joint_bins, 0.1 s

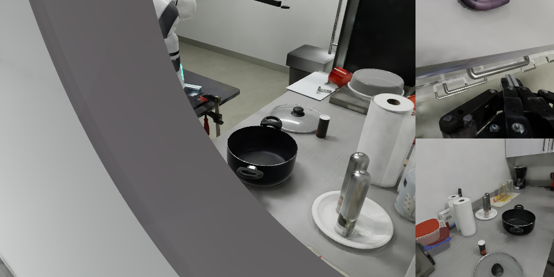R joints -44 65 -32 -117 -102 161 -33, -26 -495 -35, -58 -45 -68, -82 34 47, 0. Camera 1006 -903 781, -54 63 -56, 76 65 0

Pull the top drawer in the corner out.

129 128 127 128 129 129 128 0
